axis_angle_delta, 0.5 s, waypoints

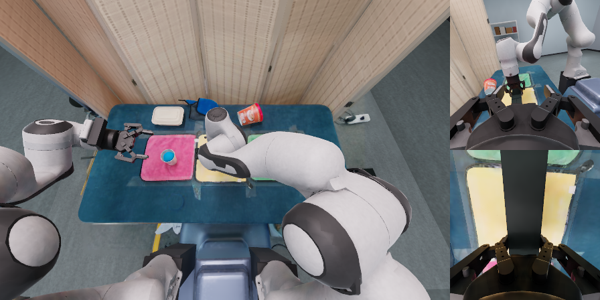R 542 35 93, 0 5 -100, -100 -10 0, 59. L 467 272 323, 0 -97 -25, -99 3 -11, 85. Camera 210 -29 875, 41 3 -91, 4 -100 -1

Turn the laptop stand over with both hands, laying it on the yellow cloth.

right position: 0.9 0.8 -5.2; rotation: -0.99 -0.05 0.15 3.3; gripper: 2.5
left position: -0.4 0.0 0.2; rotation: 0.85 0.52 0.11 0.7; gripper: 8.5
